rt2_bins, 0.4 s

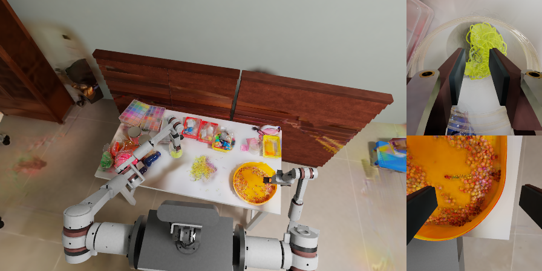R 393 -410 137, 23 1 -97, -3 -100 -2, 78. L 599 162 58, 0 -1 -100, -82 -57 0, 25. Camera -104 -37 1333, 54 3 -84, 9 -100 3

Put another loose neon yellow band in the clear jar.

0 128 128 128 128 128 128 0 125 126 191 130 128 134 172
